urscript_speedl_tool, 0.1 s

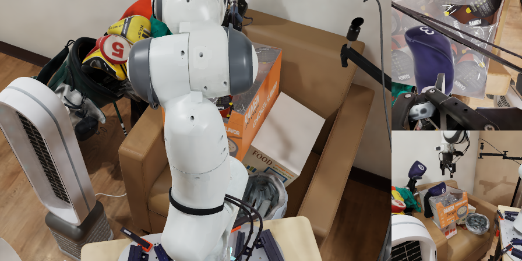R 30 948 1024, 1 100 4, -33 4 -94, 87. Camera 1306, 0 79 61, 100 0 0

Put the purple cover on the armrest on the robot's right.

speedl(in_tool([0.008, -0.041, 0.003, 0.04, -0.12, -0.09]), a=5)
rq_move(1)
